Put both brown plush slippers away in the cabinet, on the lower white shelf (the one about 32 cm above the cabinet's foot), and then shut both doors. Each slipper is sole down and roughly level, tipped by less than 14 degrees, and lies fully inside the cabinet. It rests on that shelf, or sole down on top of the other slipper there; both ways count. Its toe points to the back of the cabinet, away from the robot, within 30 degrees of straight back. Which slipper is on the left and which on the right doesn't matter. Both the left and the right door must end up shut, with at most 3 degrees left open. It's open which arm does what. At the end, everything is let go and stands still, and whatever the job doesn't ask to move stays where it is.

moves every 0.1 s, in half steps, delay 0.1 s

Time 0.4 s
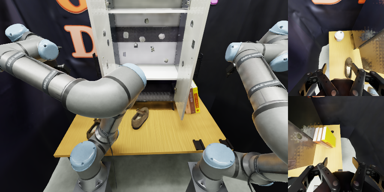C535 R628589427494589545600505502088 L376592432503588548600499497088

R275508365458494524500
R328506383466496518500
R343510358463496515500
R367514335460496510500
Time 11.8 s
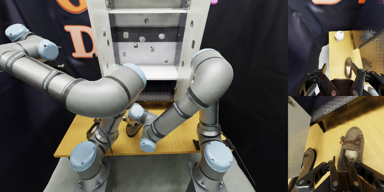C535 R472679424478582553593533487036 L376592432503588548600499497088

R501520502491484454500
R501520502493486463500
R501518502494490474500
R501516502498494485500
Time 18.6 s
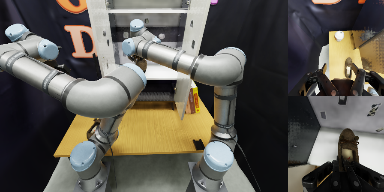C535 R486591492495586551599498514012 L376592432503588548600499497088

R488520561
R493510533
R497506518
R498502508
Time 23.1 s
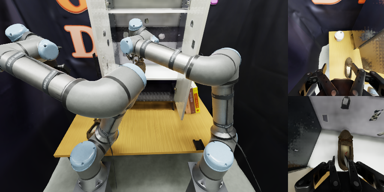C535 R484589494494585552599497516038 L376592432503588548600499497088

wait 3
R499496487498498499500
R498486452496498499500
R498470398492496500500
R501452331487496501500
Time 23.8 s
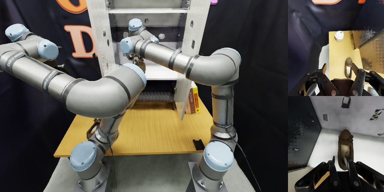C535 R484589493494586551599497517038 L376592432503588548600499497088

R514440266481494501500
R515450301485494502500
R538448262482494499500
R567452228480494499500
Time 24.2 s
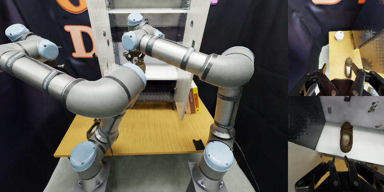C535 R485582467493589545598499519038 L376592432503588548600499497088

R561464276482494497500
R596470244480494497500
R580482314485496496500
R617490283483496494500
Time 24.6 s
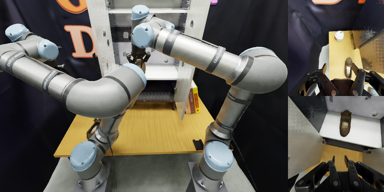C535 R493577437492593537598499522038 L376592432503588548600499497088

R657504264482496491500
R635506308484496492500
R671522299484496490500
R697538310483496487500
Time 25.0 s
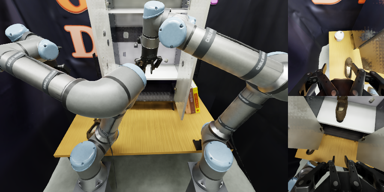C535 R509577412495595530597498524038 L376592432503588548600499497088

R663536352486498490500
R683550362487498486500
R691564380489498487500
R699574395491498485500
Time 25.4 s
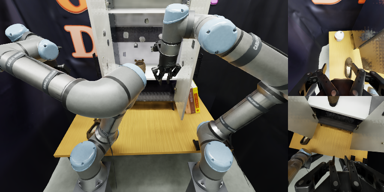C535 R531582393500597524597494525038 L376592432503588548600499497088

R692580414491498485500
R665574438495500486500
R624560460497500489500
R580540478498500493500
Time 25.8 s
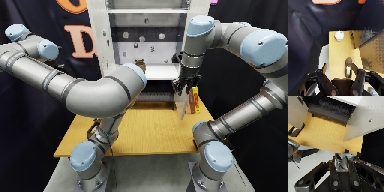C535 R553591383505598521596489526038 L376592432503588548600499497088

R546524489
R524512496
R513506497
R506502500
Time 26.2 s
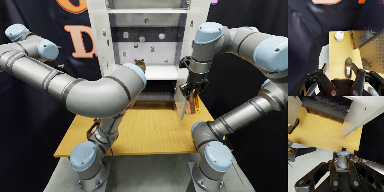C535 R558594382507598521596488526038 L376592432503588548600499497088

R504502499
hold
hold
hold
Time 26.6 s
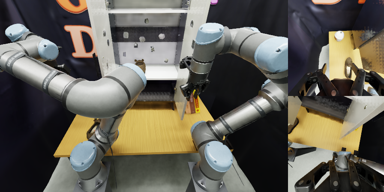C535 R558594381507598521596488526038 L376592432503588548600499497088

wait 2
L499510496
L500542485498504499500
L502588468496508499500
L507640448495512497500
L516690430493518496500
L531734413493522494500
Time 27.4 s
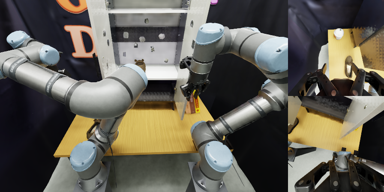C535 R559594381507598521596488526038 L376601429505589546600498494088

L529690429495518495500
L545710423498520493500
L562722421498520491500
L580742417500522492500
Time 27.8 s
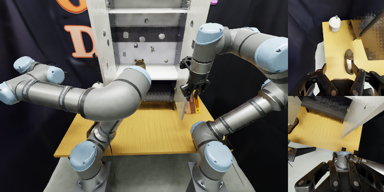C535 R558594381507598521596488526038 L381629418511589543599495485088

L569692435500518492500
L578690440502518492500
L580674447504516493500
L580658455504516493500
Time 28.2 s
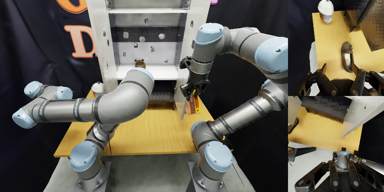C535 R558594381507598521596488526038 L390654410518589542597491477088

L567628464505512495500
L547586477503508497500
L530552487
L516526494
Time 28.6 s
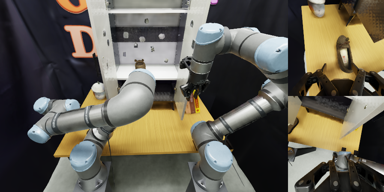C535 R558594381507598521596488526038 L397667406521588543596490473088

L507512498
L502506499
hold
hold
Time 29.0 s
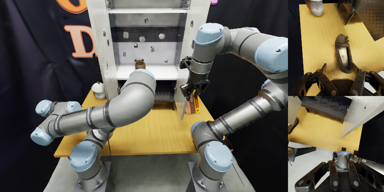C535 R558594381507598521596488526038 L398670406522588543595490472088

hold
hold
hold
L505510503500500500465
L510520509501500498465
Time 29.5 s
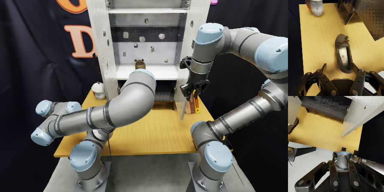C535 R558594381507598521596488526038 L398670405522588543595490472088

L515530512501500498465
L517532513
L517536515499500498460
L516538517499500498476
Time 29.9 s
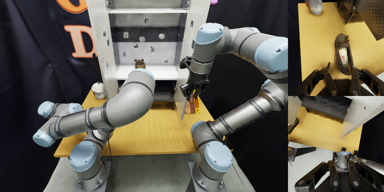C535 R558594381507598521596488526038 L399673407522588543595490472057

L518540517499500498486
L515534514501500498486
L514534516501502498493
L512536518
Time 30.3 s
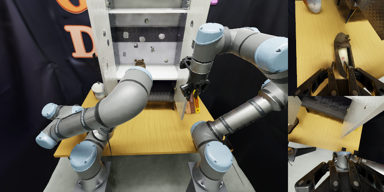C535 R558594381507598521596488526038 L401678409523588542595489472038

L512536518
L512534518
L511532515
L511528513
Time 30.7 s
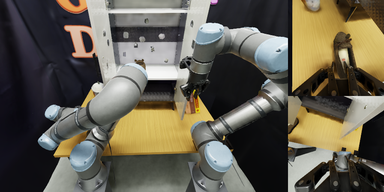C535 R558594381507598521596488526038 L402681410523588542595489471038

L509524513
L508518510
L506514508
L505508505500500500462
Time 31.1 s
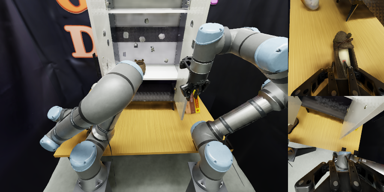C535 R558594381507598521596488526038 L403684412523588542595489471038

L503506503500500500462
L501504502500500500462
hold
L502500501501500498472
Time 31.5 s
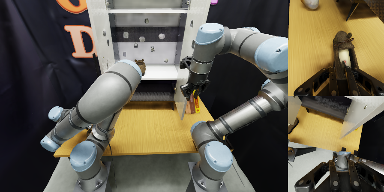C535 R558594381507598521596488526038 L403685412523588543595489471019

L502500501501500498482
L502500501500500500486
L500500500500500500486
L498500499500500500487
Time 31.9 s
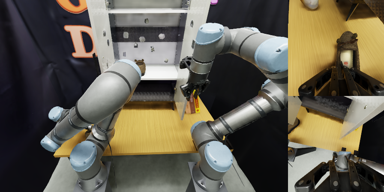C535 R558594381507598521596488526038 L403685412524587542595488471013

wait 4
L496484501499500502490
L491472502498500506490
L484440506499502512490
L477414508499502518490
L457398507496504532490
L441390503491502543490
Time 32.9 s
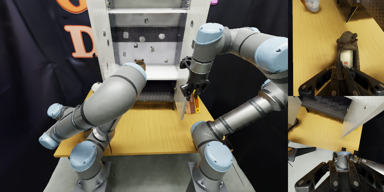C535 R558594381507598521596488526038 L401678413519589542595493471013

L448414501492502537490
L463440499493502527490
L477464500495500517490
L490482499498500508490
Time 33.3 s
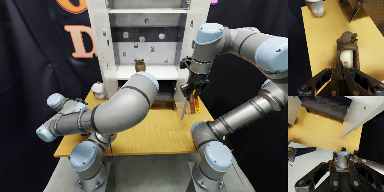C535 R558594381507598521596488526038 L395668413507592539595506470013

L494490500
L498496499
hold
hold
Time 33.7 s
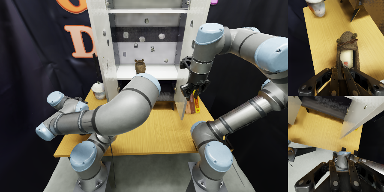C535 R558594381507598521596488526038 L394667413505592538595507470013

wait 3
L510470471491494512490
L520438441479490524490
L535408408469482531490
L546388386463478538490
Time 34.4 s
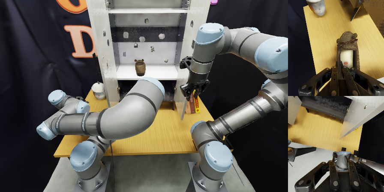C535 R558594381507598521596488526038 L396664410501594535595510471013

L559378371459474537490
L548404397470480529490
L553404392468478529490
L563400394471482525490
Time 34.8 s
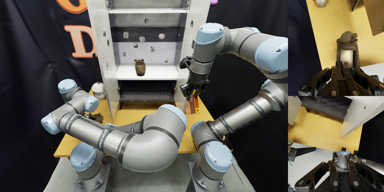C535 R558594381507598521596488526038 L402651396485597520596519478013

L575390387469482525490
L590378391474488522490
L574404416481492518490
L582400422484496514490
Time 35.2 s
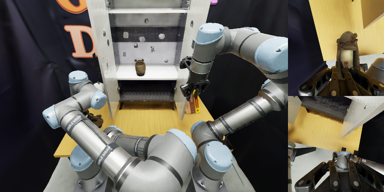C535 R558594381507598521596488526038 L412637382474596505595527482012

L596396434492502508490
L613386439495508503490
L632380452502518494490
L604408465503516495490
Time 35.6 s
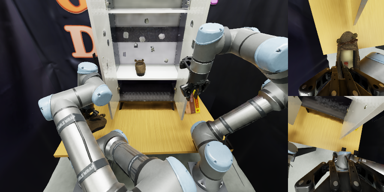C535 R558594381507598521596488526038 L422627376471596502594529480012

L612408476507522489490
L621408488512528485490
L639400497518534478490
L654392503524540473490
